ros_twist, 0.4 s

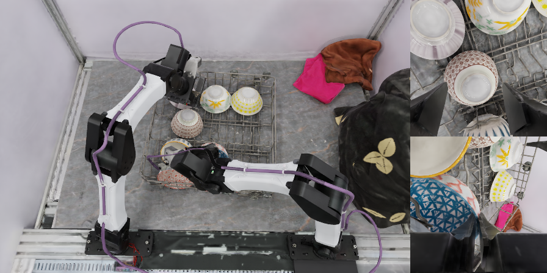R 286 32 115, 82 11 -56, 57 -7 82, 6. L 452 112 129, 42 -29 -86, -38 -92 11, 73. Camera -143 26 978, 48 2 -88, 2 -100 -2

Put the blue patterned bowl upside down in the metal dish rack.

right_twist: {linear: {x: -0.020, y: 0.001, z: 0.038}, angular: {x: -0.03, y: -0.30, z: 0.01}}
right_gripper: {position: 0.000}
left_twist: {linear: {x: -0.030, y: -0.037, z: 0.113}, angular: {x: -0.42, y: 0.18, z: -0.05}}
left_gripper: {position: 0.074}
